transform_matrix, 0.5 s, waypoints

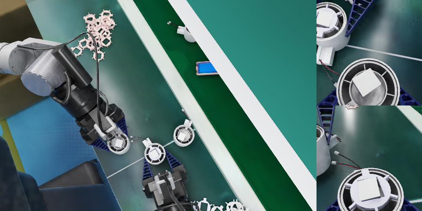R 290 11 37, 12 94 -31, 99 -13 1, 60. L 211 95 64, 15 -66 -73, -98 -22 0, 61. Camera 265 -53 745, 15 27 -95, 88 -48 0
right matrix: 0.032 0.992 0.121 0.290 0.309 -0.125 0.943 0.011 0.951 0.007 -0.311 0.037; gripper: 0.060
left matrix: 0.165 -0.975 0.148 0.211 -0.714 -0.222 -0.664 0.095 0.681 0.004 -0.732 0.064; gripper: 0.061

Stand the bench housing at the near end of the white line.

right gripper: 0.049
left matrix: 0.073 -0.995 0.070 0.185 -0.730 -0.101 -0.676 0.038 0.679 -0.002 -0.734 0.064; gripper: 0.054
